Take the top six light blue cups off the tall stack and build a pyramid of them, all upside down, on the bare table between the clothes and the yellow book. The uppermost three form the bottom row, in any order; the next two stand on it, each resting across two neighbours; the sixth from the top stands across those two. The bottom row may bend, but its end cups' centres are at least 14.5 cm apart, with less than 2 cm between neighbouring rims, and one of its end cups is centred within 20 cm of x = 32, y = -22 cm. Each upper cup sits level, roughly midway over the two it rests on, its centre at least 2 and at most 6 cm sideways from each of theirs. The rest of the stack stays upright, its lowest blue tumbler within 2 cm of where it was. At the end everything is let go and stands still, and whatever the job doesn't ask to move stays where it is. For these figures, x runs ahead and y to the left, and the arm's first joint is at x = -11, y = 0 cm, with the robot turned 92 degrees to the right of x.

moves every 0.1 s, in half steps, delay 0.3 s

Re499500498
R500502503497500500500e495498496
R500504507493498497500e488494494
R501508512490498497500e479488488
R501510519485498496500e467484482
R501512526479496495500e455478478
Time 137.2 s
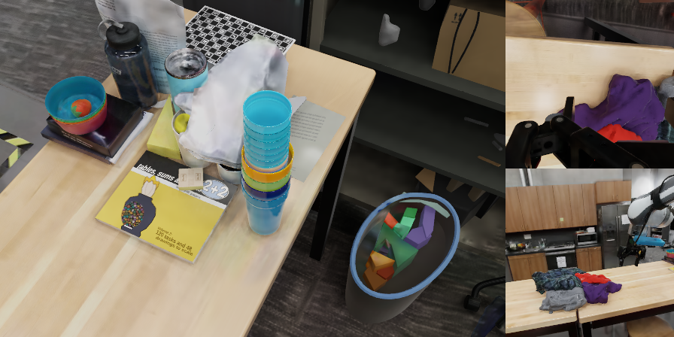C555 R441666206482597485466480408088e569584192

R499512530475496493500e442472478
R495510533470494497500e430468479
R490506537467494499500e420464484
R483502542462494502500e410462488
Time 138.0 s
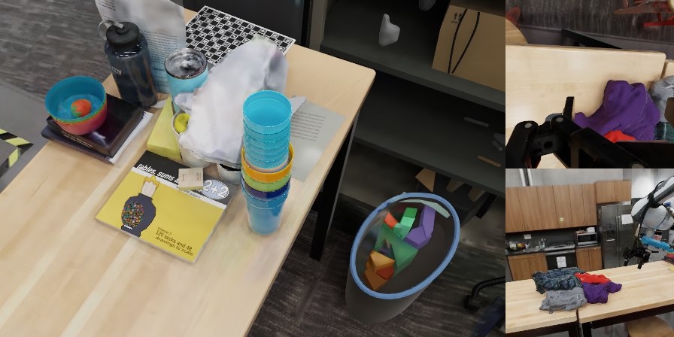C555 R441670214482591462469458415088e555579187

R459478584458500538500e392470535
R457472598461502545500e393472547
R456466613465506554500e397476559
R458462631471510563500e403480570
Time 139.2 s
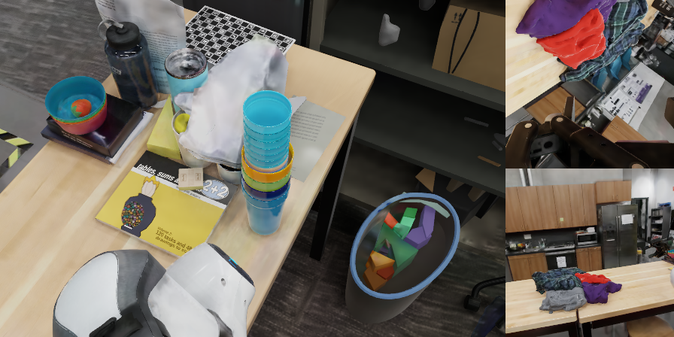C555 R433658266421535450507425435088e525572205

R610454729545556566500e509524609
R631458721549558561500e519526605
R650462710553560553500e530530599
R664466695554562545500e539532592
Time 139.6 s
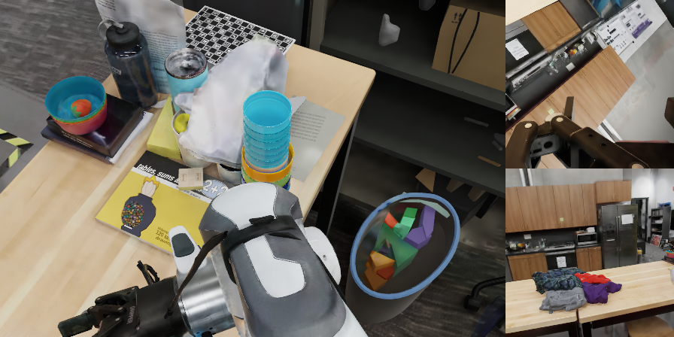C555 R448650304402506483511443418088e525574220

R674468678555564539500e546532585
R679470657555562532500e551534574
R680474637553560526500e553534568
R676478618550558521500e553534560
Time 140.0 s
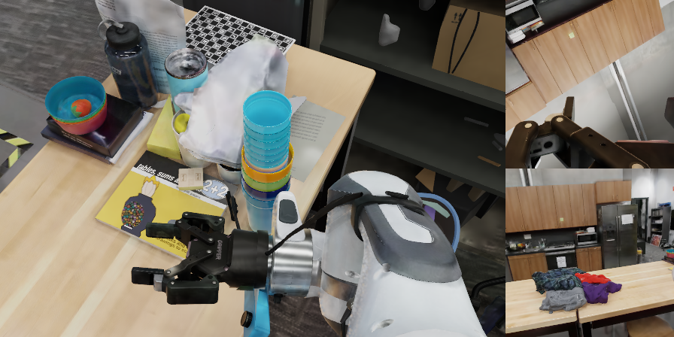C555 R473646332402485516490467406088e529577231

R667482599546554516500e552532551
R653486580543548511500e549530544
R635488565537542508500e544528537
R613488552532536507500e538524532
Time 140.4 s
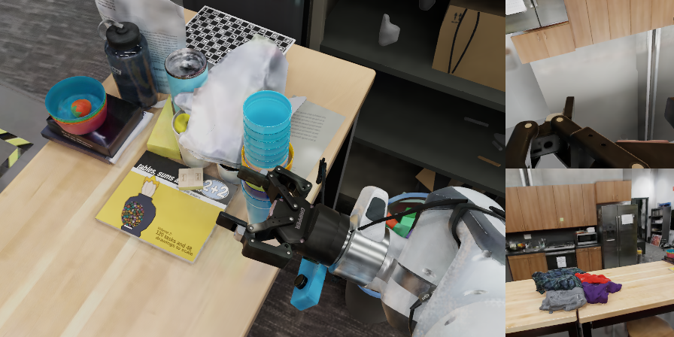C555 R500644348413470540463486408088e536581238

R588488540526528506500e530520525
R559490527520518503500e522516521
R533490518514510502500e515512514
R517490513511506502500
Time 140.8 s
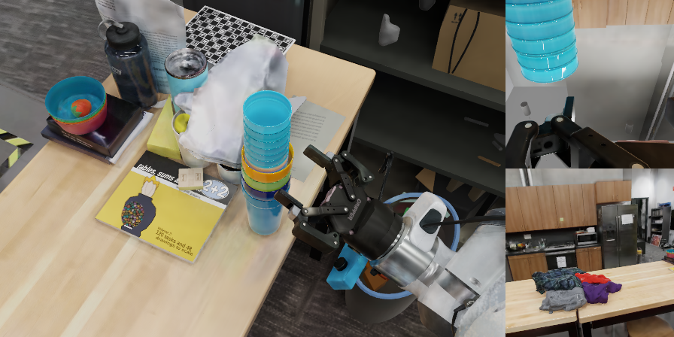C555 R516644355422463550447496415088e541583242

R510488510510504503500
R509488509508502504500
R509490509507502503500
R510490507507502503500
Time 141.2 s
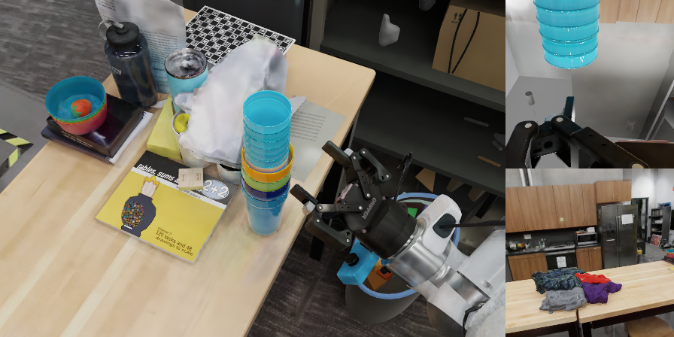C555 R518643355423462551445498416088e542584243

R510494507507502503500
R506496505
R502500503
hold
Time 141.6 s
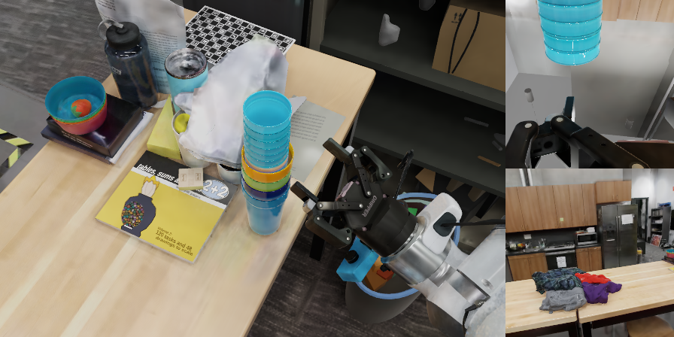C555 R519642356424460551445500417088e542584243

hold
hold
hold
hold
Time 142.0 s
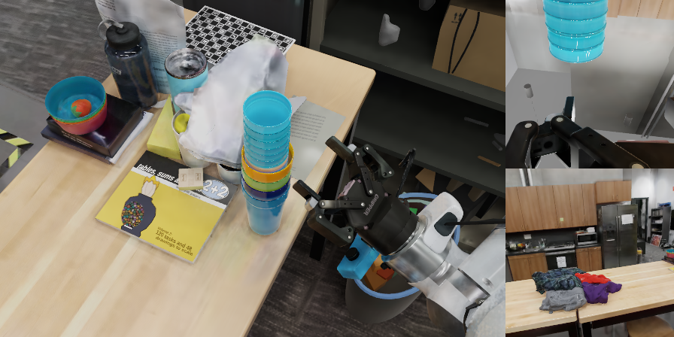C555 R520642357424459551444500417088e543585244

R504498522
R507496544
R501498566
R491504580
R475508585494498499500
R460510581492498499500
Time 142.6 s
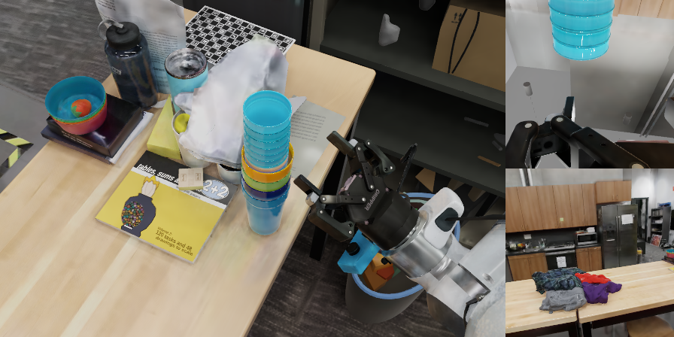C555 R521641360425458550444502417088e543586246

R445510574492498499500
R437510567492498499500
R434510559492498499500
R436510555492498499500
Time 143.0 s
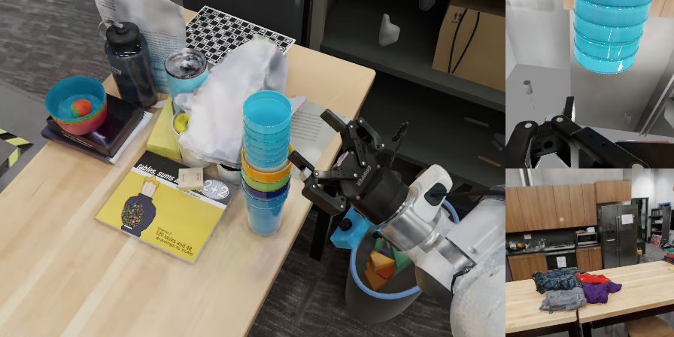C555 R515641371425457550444502417088e543590251

R449510546493500497500
R464508538493500497500
R479508530493500497500
R491510521493500497500
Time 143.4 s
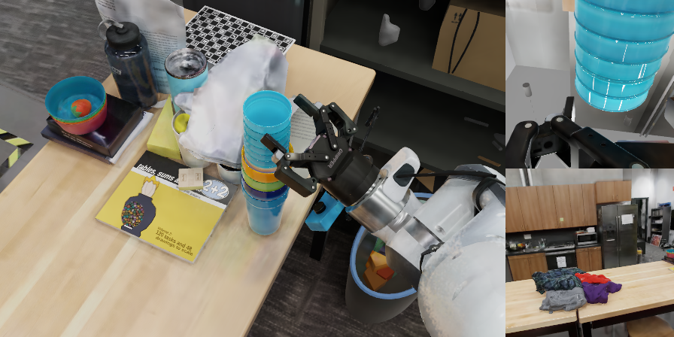C555 R507641377424457549445502417088e541592254

R494510516493500497500
R495510513493502497500
R497510512493502497500
R495508511493500497500
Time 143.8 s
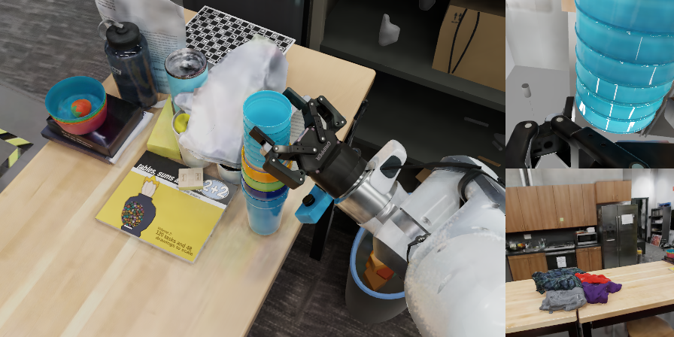C555 R505641379424457549445502417088e540592255

R494506509494500499500
R495504506
R500502503497500500465
R503502500499500498465
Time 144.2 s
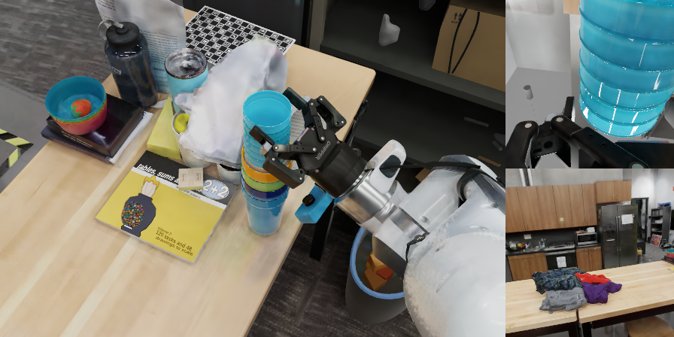C555 R504642380424459550445500417088e540593255

R504500499499500498467
R503500498500500500478
R500500497500500500478
R500500497500500500478
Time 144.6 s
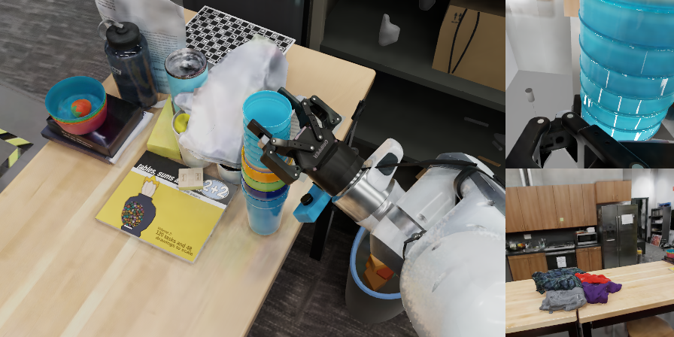C555 R504642380424459551444500417074e540593255

R500478497
R500456497
R499416496
R499384496
R498366494
R497360492
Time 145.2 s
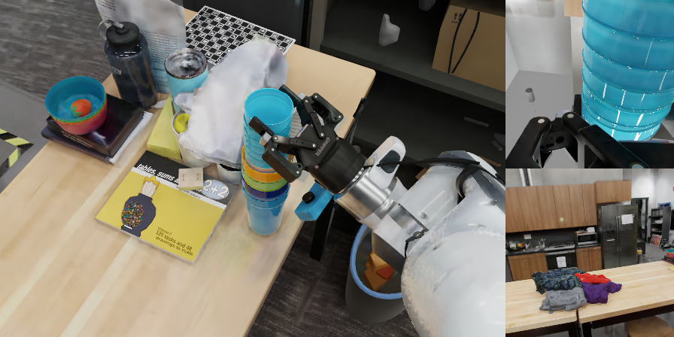C555 R505638381424459550445499417074e539591253

R496388491
R496418491
R497456492
R498484494
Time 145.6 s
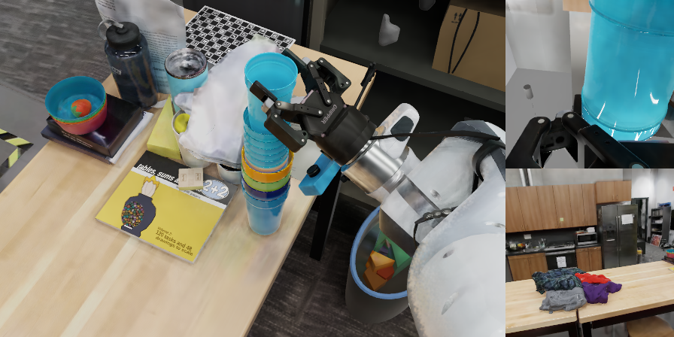C555 R505619381424459550445500416074e537586247

R499498496
R499502496
R499502496
R499502496
